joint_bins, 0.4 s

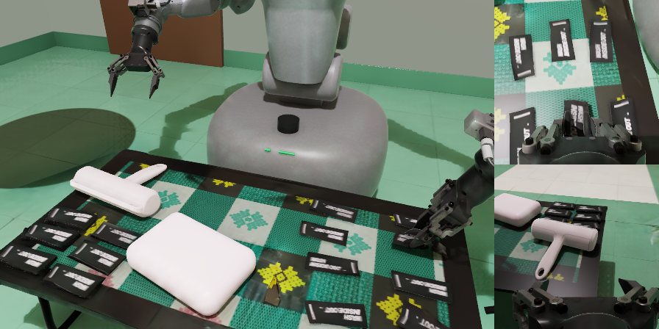R joints -111 78 74 136 16 -35 -41, 295 -346 133, 78 19 -59, 24 -97 0, 97. L joints 14 -27 28 -78 -8 3 76, 451 330 31, -3 -40 -91, -100 6 1, 35. Camera 997 224 490, -78 -30 -55, -35 94 0

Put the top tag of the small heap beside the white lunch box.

128 128 128 128 128 128 128 255 121 127 127 109 127 150 132 68
